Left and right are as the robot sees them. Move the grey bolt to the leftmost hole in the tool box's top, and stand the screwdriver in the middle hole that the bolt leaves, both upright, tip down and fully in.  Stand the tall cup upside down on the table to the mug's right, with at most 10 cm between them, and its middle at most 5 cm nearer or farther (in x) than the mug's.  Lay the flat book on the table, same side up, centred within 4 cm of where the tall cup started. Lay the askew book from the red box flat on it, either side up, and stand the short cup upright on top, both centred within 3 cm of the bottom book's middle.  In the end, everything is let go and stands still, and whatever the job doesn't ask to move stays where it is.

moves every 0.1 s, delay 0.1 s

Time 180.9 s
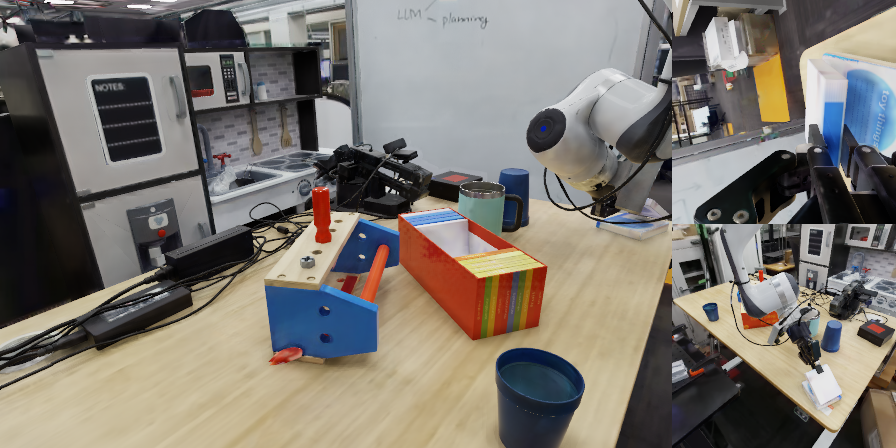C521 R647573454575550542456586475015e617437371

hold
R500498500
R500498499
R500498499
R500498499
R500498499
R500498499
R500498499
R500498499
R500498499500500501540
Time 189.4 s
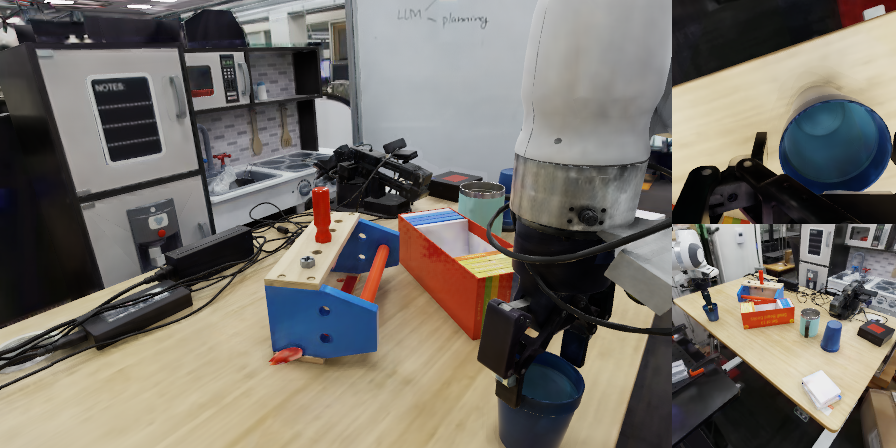C521 R543575326500600500413500450088e602414326

R499505500
R499503500
hold
hold
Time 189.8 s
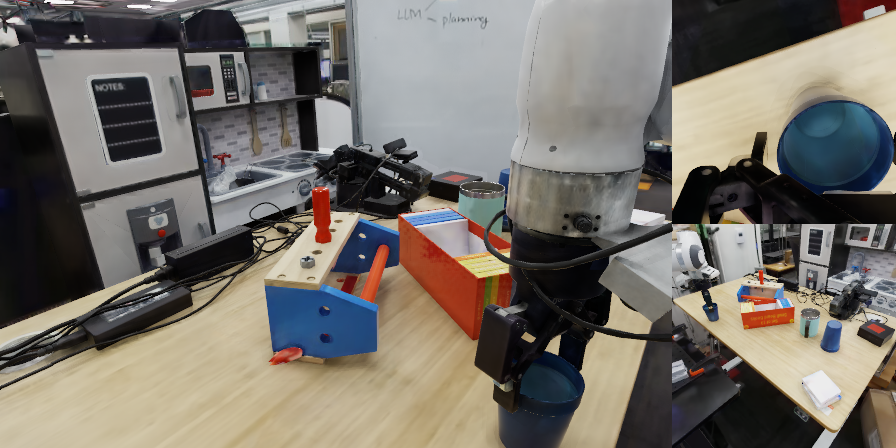C521 R543576326500600499413500450088e601415327

hold
hold
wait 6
R501499500500500500460
R501499500500500500460
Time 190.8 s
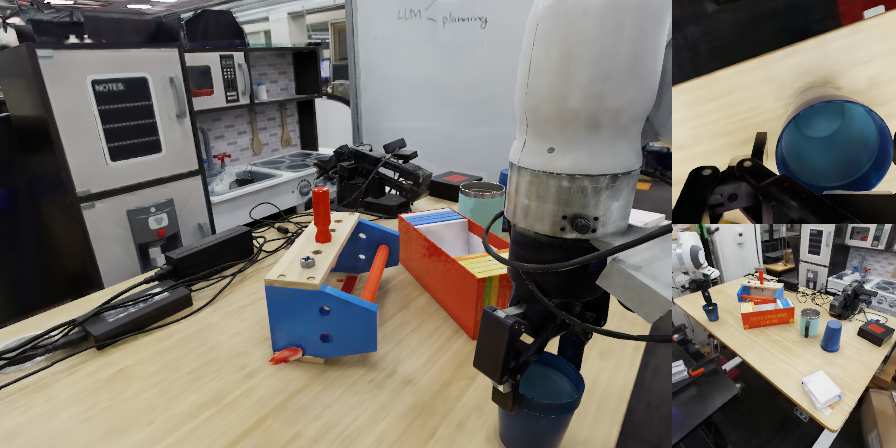C521 R542576326500600499413500450087e600415327

R501499500500500500460
R501499500500500500460
R501493500500500500460
R501487500500500500460
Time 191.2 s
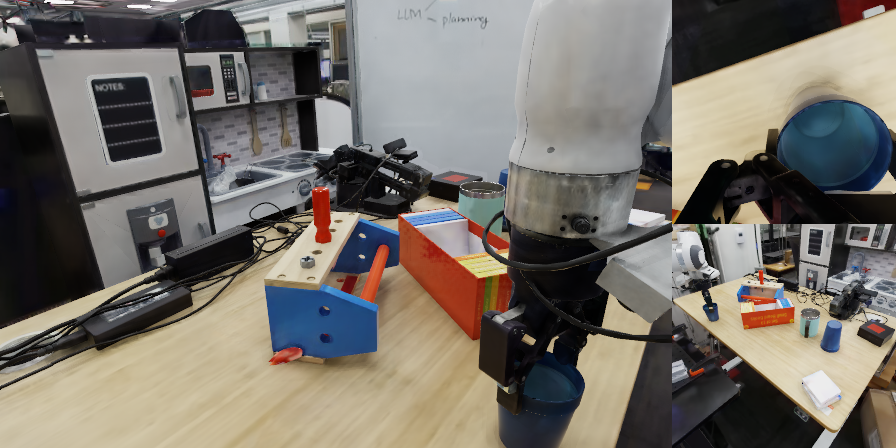C521 R542576326500600499413500450073e601415327

R505470504500500500460
R510456508
R523439521
R534428532
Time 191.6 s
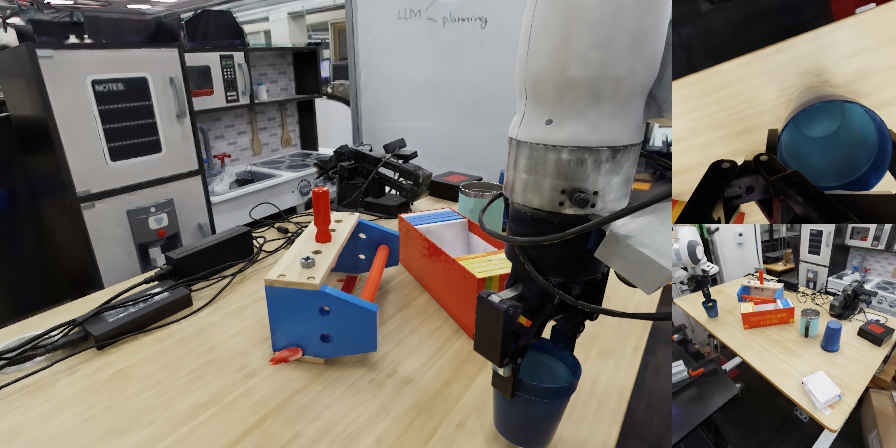C521 R541570326498600498412498452073e606411325

R547424544501498498490
R556425550502498498490
R564436556502497498490
R567447558502497498490
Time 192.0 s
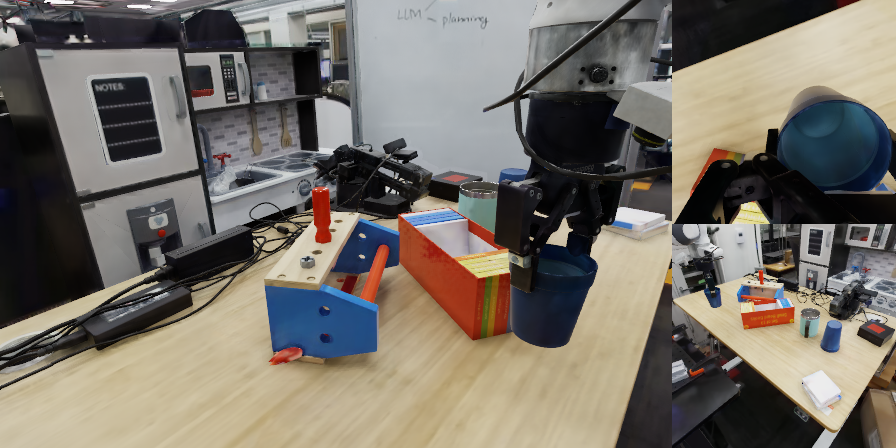C521 R550550339499600498412498453073e625401316

R570465561501497498490
R570479564
R569490564498498499490
R567497565497498499490
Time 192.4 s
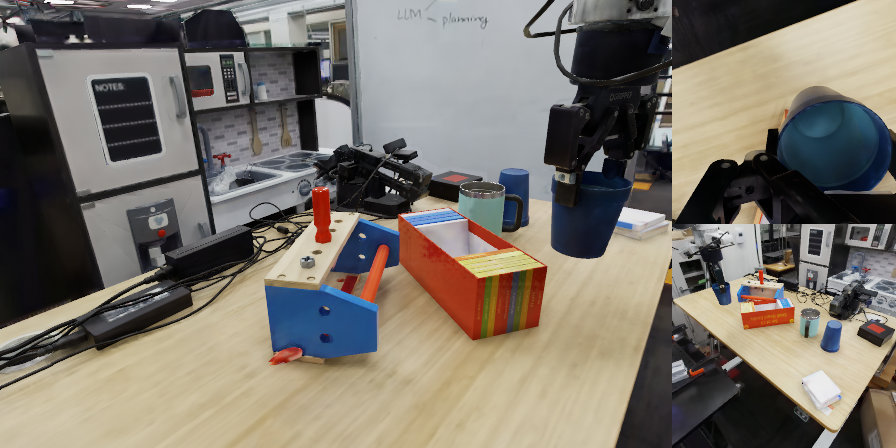C521 R568539360499600502412500452073e640398306

R566499565497498499490
R565500566497497499490
R564501566498497498490
R561501568498496498490
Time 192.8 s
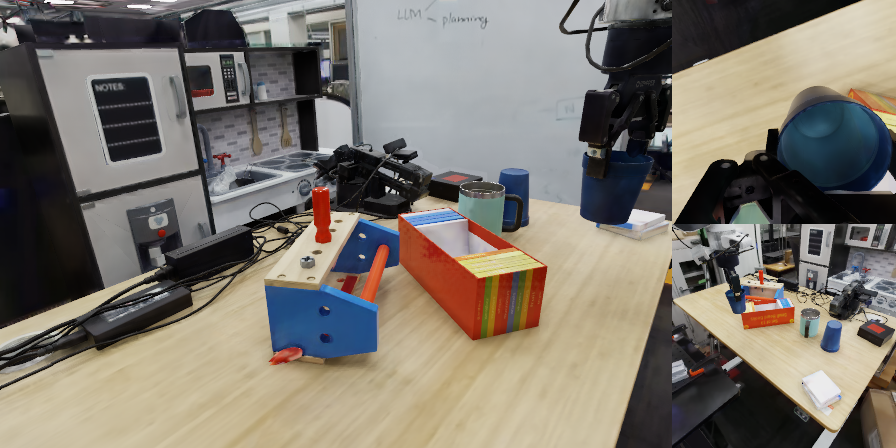C521 R588538380499600502412499453073e644397308

R559503570497496498490
R558505572497497498490
R559510574496497498490
R559514575496497498490
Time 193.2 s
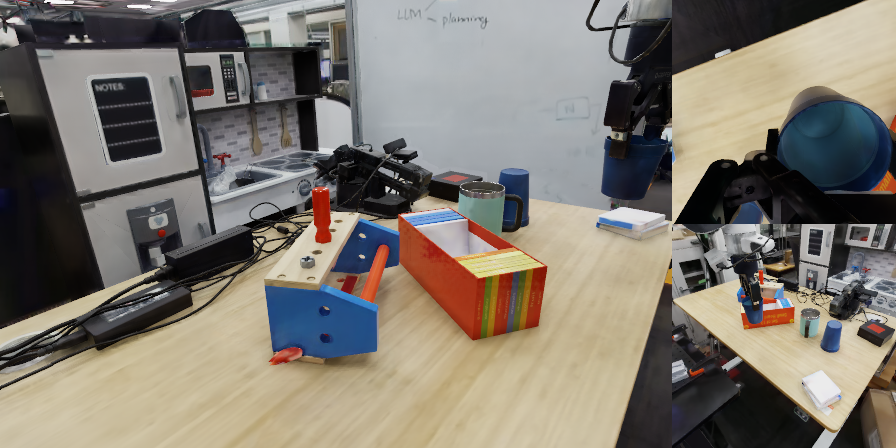C521 R606537400498600503412500453073e644398315

R559521575496496498490
R558526574496497498490
R556534573496497499490
R554539573496497500490
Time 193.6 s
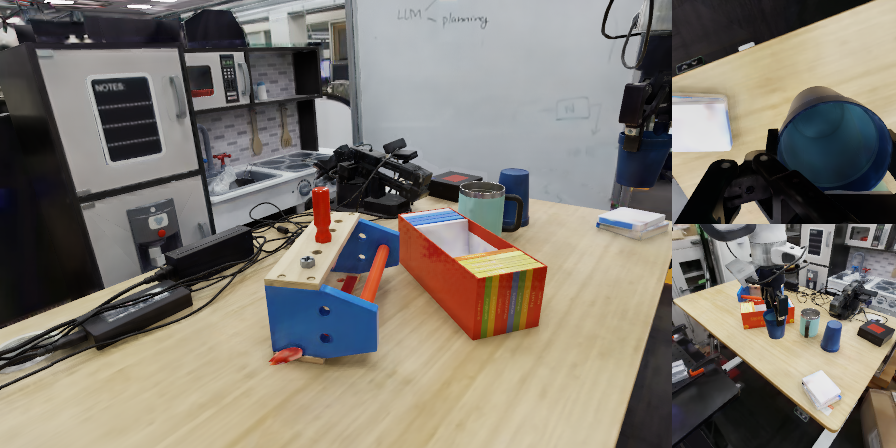C521 R625540420500600503412501453073e642401329

R552544574496497500490
R552547574497497500490
R547547569497497501490
R542546563497498501490
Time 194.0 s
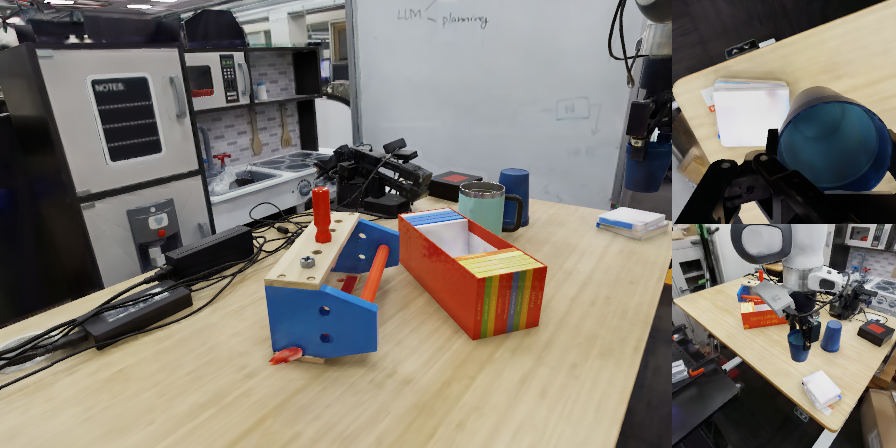C521 R641549439501600502412502452073e641408347

R531544551497498501490
R522542540497498502490
R510536526497497503490
R502531516498497503490
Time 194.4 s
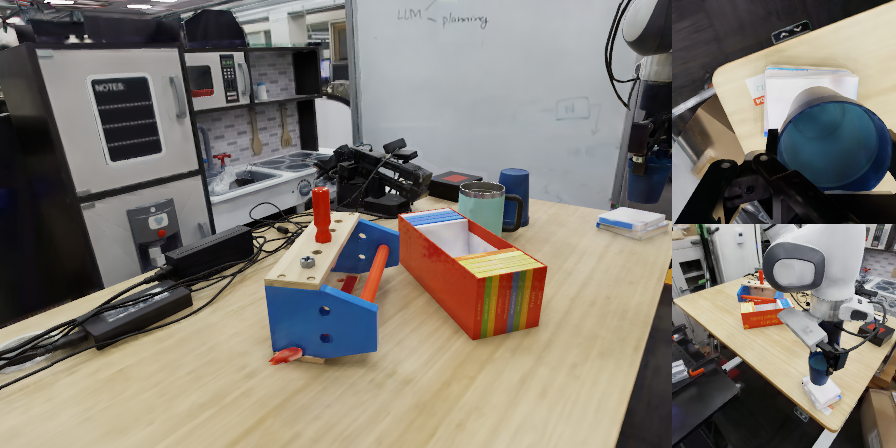C521 R653560452503600501412503452073e642418362

R497524510498498503490
R496518507499498503490
R496513506499498503490
R497510505499498503490
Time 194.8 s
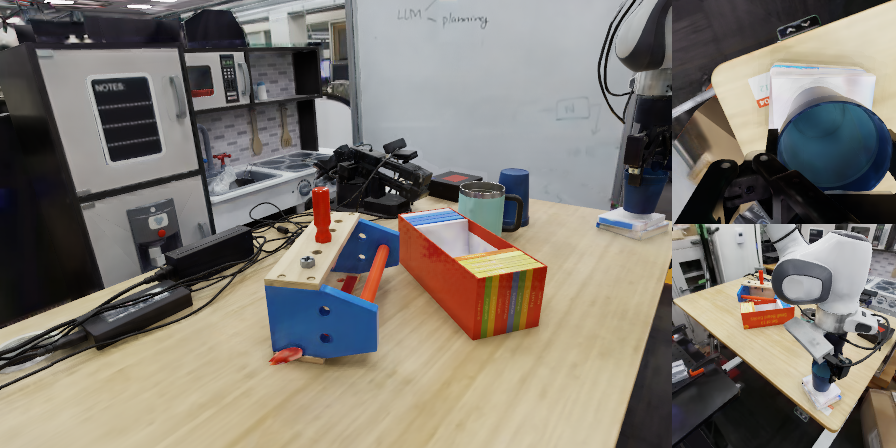C521 R653565454503600500413502452073e642423366

R498508504500498503490
R498507504500499503490
R498507503500499503490
R498507503500499503490
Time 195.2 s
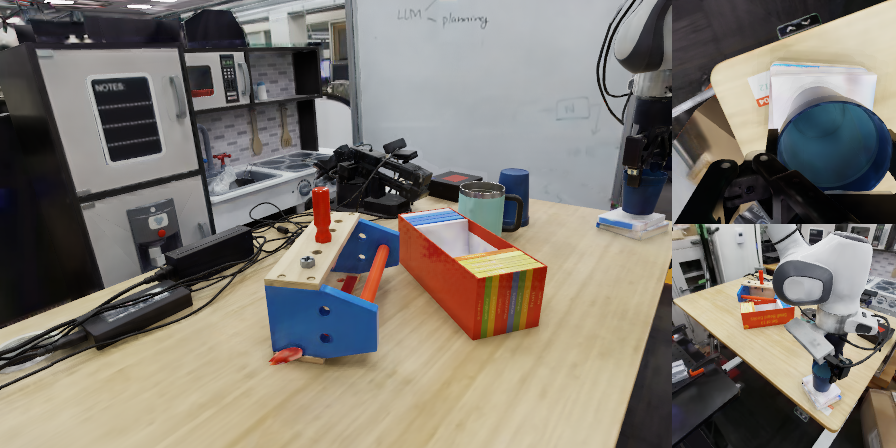C521 R653566455502600500413502451073e642423367

R499507503
R500506503
R500504503
R499501502
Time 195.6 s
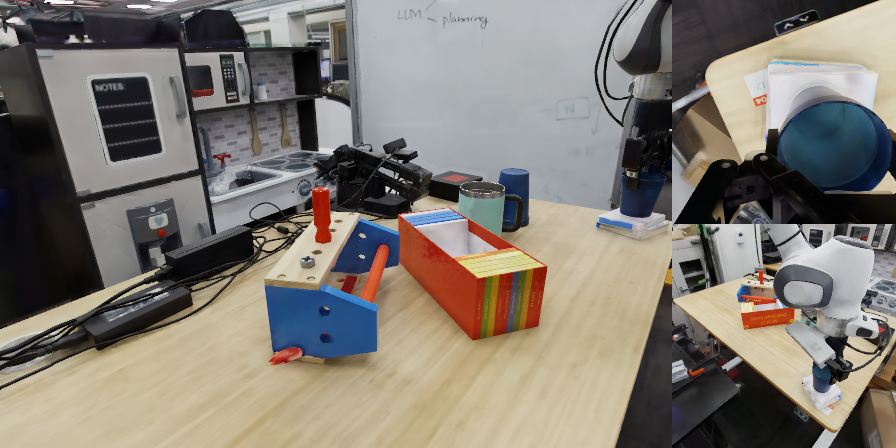C521 R653567455500600499413500451073e642424368

hold
hold
hold
hold
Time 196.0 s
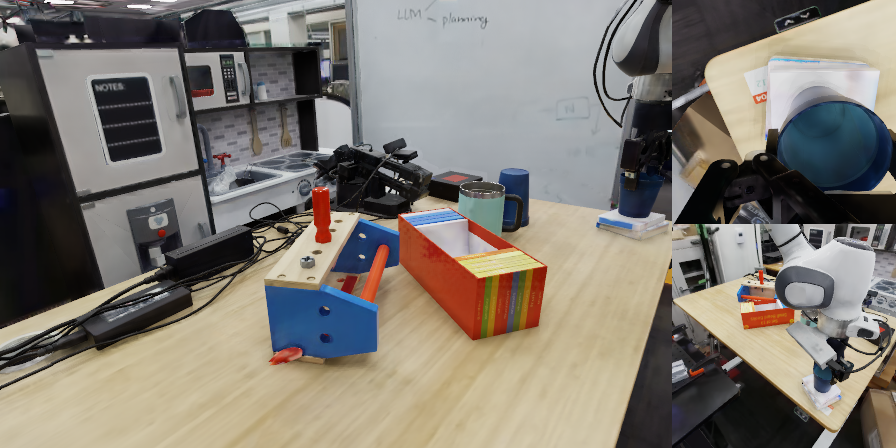C521 R652568456500600499413500451073e642425368

hold
R500499499500500500516
R500499499500500500516
R500499499500500500516
R500499499500500500510
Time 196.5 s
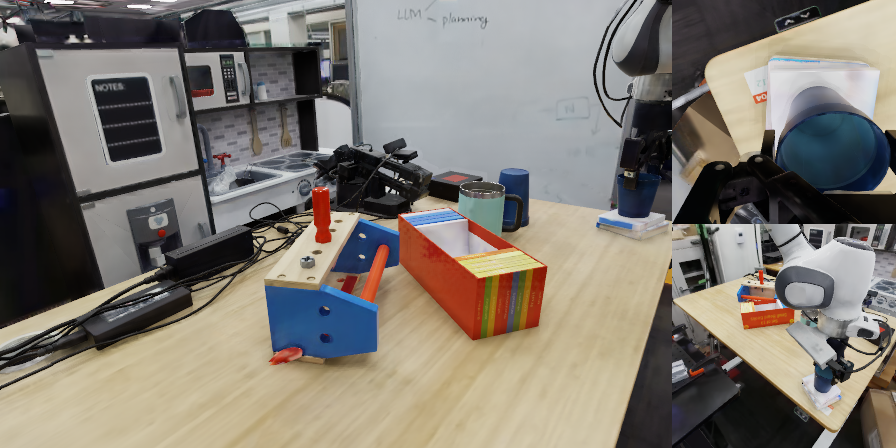C521 R652568456500600500413500451083e642425368

R500497498
R500495497
R500488496
R500481495
R500468494
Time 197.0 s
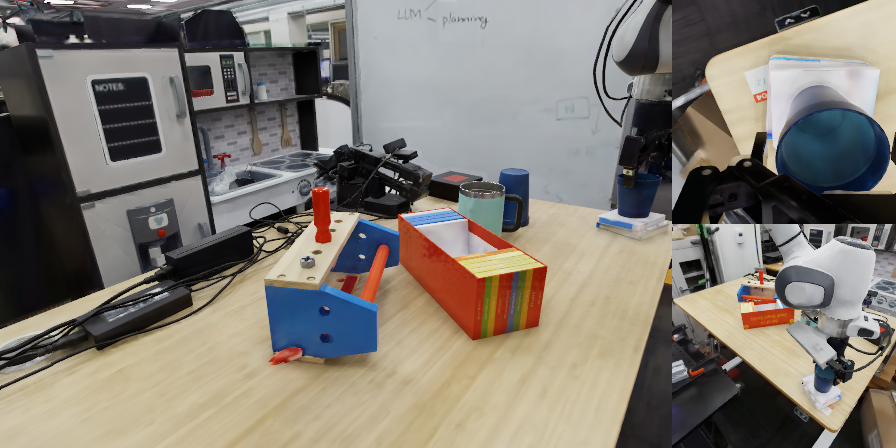C521 R652567456500600500413500451088e643424368

R501459492
R501452489
R502449487497500499500
R502457488496499499500
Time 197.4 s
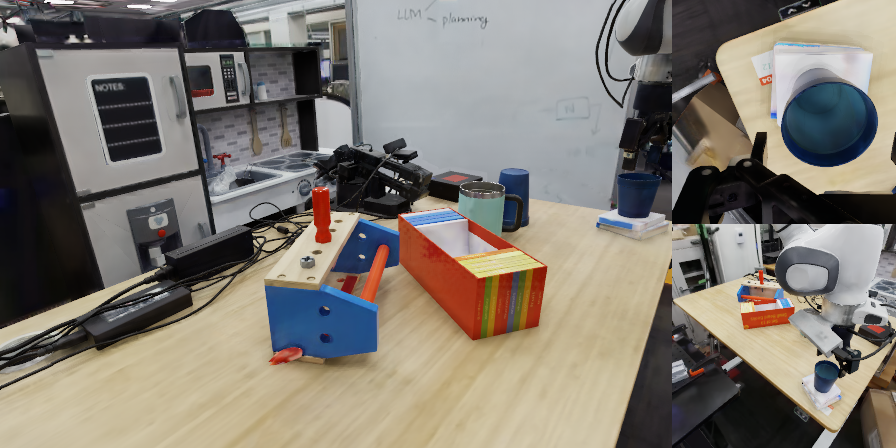C521 R652557458499600502413500451088e643420364

R502467488496499498500
R503481488496500498500
R503491488496500497500
R504497488497500497500
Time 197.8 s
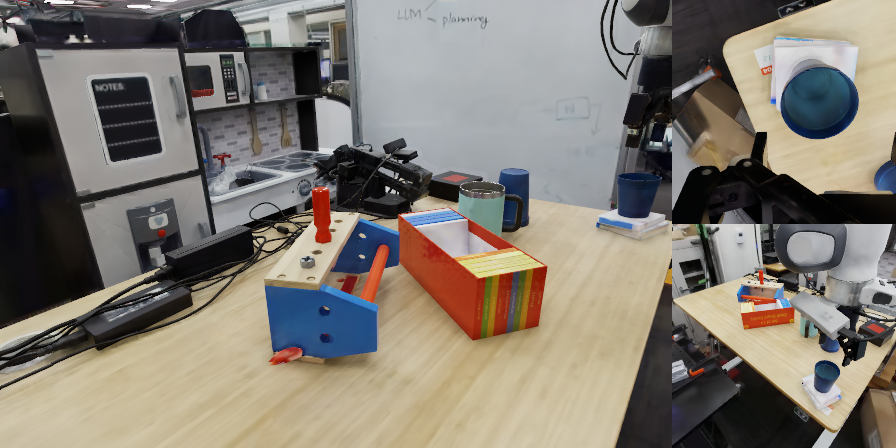C521 R652548458498600502413499450088e644416359

R503499488497500497500
R504498489497501497500
R504498490497501497500
R503497491497501498500
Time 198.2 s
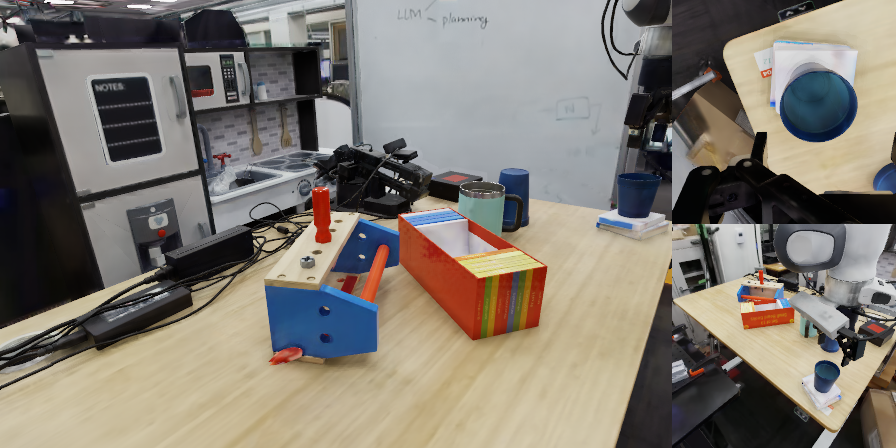C521 R652548457499600501414499450088e643416359

R501496493
R500497496
R500498498
hold
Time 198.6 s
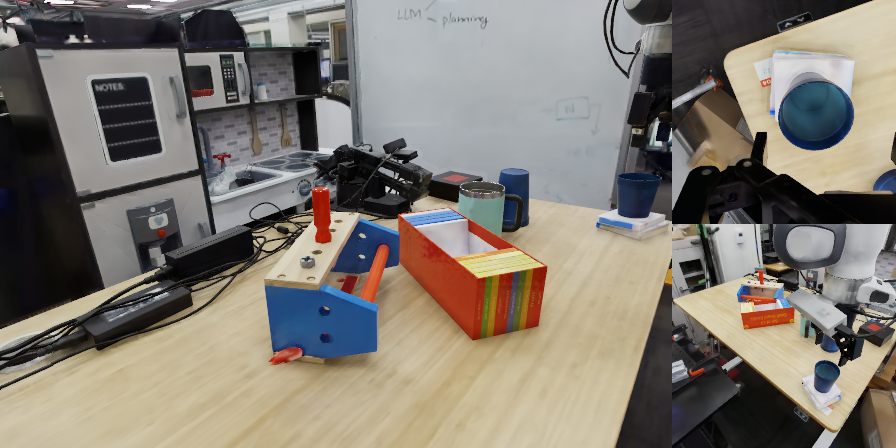C521 R653547456500600499413500450088e643415358

hold
hold
hold
hold
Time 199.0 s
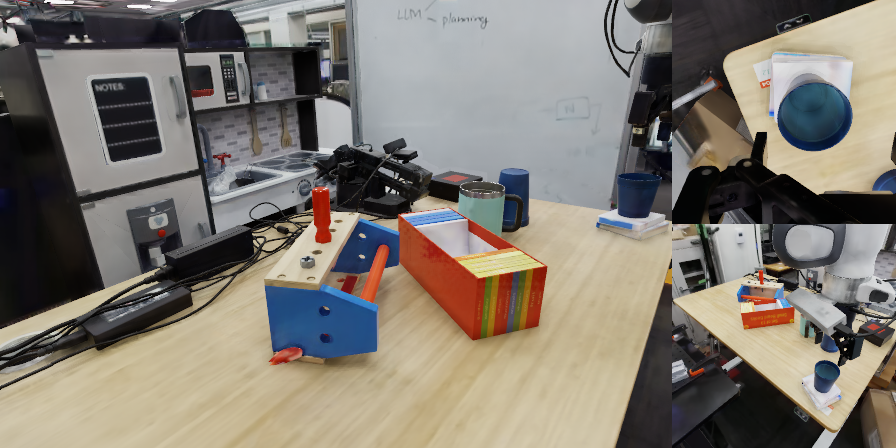C521 R653547455500600499413500450088e643415358

hold
hold
hold
hold
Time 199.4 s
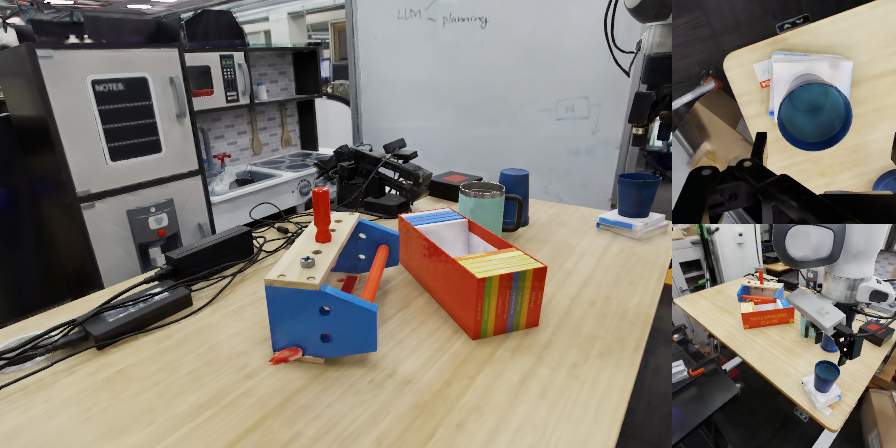C521 R653547455500600499413500450088e643415358

hold
hold
hold
hold
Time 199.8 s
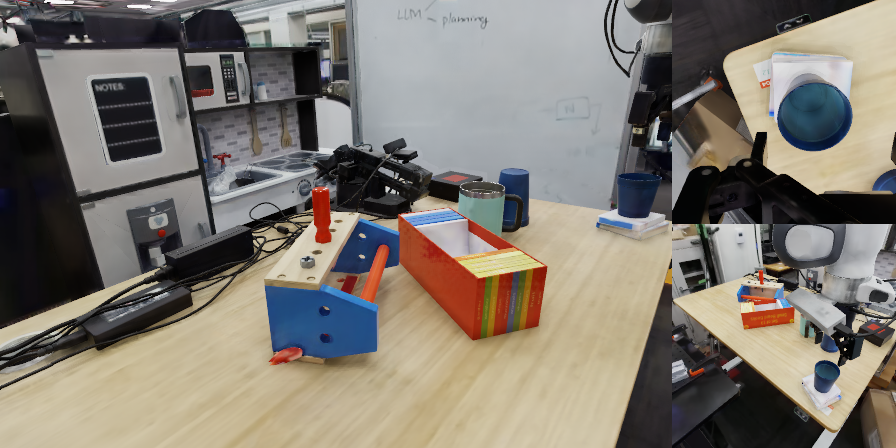C521 R653547455500600499413500450088e643415358

done
